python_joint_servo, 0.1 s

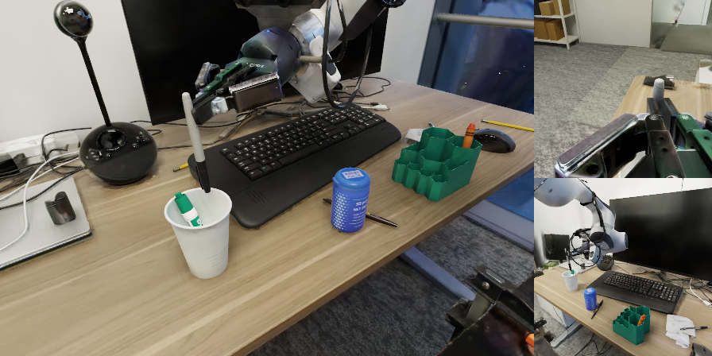R joints 17 56 -12 -77 79 84 46, 605 357 236, -37 90 -22, 93 38 -1, 10. Camera 252 455 368, 75 -39 -54, -48 -87 -4
arm.servo_j([0.295, 0.970, -0.204, -1.336, 1.375, 1.469, 0.806])
arm.gripper.move(0.010)

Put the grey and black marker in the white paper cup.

arm.servo_j([0.279, 1.087, -0.192, -1.247, 1.383, 1.474, 0.779])
arm.gripper.move(0.000)
